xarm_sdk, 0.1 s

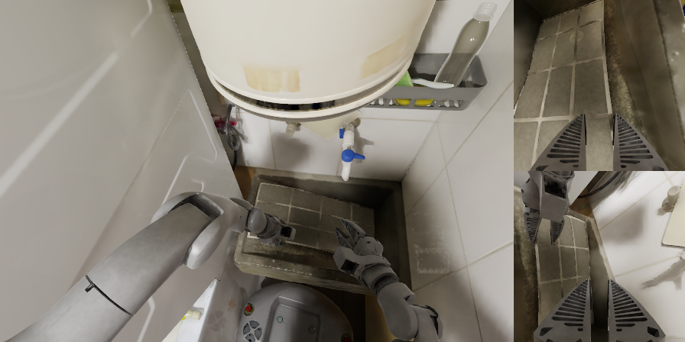R 542 -107 154, 73 42 -54, 66 -25 70, 29. L 534 91 -37, 24 -21 -95, -97 3 -25, 49. Camera 196 -46 978, 50 27 -83, 28 -95 -14
right.set_servo_cartesian([542.2, -106.6, 153.5, 127.4, -27.6, 100.5])
right.set_gripper_position(208)
left.set_servo_cartesian([533.9, 91.2, -36.7, -165.4, -11.1, -94.7])
left.set_gripper_position(345)

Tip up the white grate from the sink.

right.set_servo_cartesian([539.9, -94.3, 122.7, 131.0, -26.3, 103.3])
right.set_gripper_position(215)
left.set_servo_cartesian([533.8, 91.2, -36.9, -165.4, -11.1, -94.8])
left.set_gripper_position(343)
